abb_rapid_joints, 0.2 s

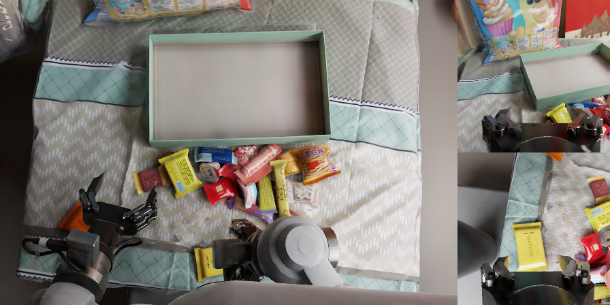R joints -82 76 -4 118 -76 -27 -83, 167 5 74, 0 26 -96, 99 13 4, 76. L joints 114 -72 -25 -123 -11 15 -4, 285 194 143, 78 -14 -60, -17 -99 1, 88. Camera 117 9 1176, 21 1 -98, 7 -100 0
T_ROB_R: MoveAbsJ [-81.8,76.3,-3.7,118.1,-75.8,-27.4,-83.0], vmax, fine, tool0;
T_ROB_R: g_MoveTo 76.1;
T_ROB_L: MoveAbsJ [113.7,-72.0,-25.3,-123.5,-11.1,15.5,-3.9], vmax, fine, tool0;
T_ROB_L: g_MoveTo 87.8;

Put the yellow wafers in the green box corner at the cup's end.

T_ROB_R: MoveAbsJ [-80.3,76.1,-4.1,116.3,-74.7,-25.5,-83.5], vmax, fine, tool0;
T_ROB_R: g_MoveTo 75.4;
